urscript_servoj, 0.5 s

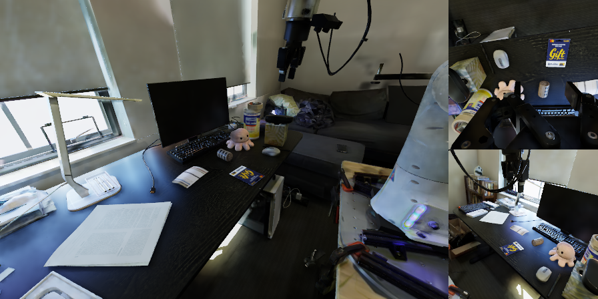R joints -11 -36 -7 -146 -8 119 0, 379 -141 406, 14 -10 -99, 22 97 -6, 64. Camera 215 531 452, 50 -75 -44, -84 -54 -5
servoj([-0.1884, -0.6253, -0.1282, -2.5409, -0.1316, 2.0854, -0.0063])
rq_move(69)

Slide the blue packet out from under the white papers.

servoj([-0.1154, -0.4488, -0.1900, -2.5932, 0.0004, 2.2852, -0.0496])
rq_move(124)
